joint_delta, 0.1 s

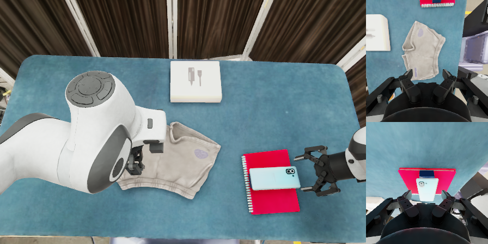R joints -78 19 48 -136 13 127 -4, 400 -376 99, -10 53 -84, -98 -18 0, 85. L joints -5 -22 -12 -152 -12 132 28, 379 116 234, 1 -8 -100, -99 -14 1, 85. Camera 221 0 857, 38 2 -93, 12 -99 2

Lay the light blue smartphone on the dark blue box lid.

R474336557461578474477501
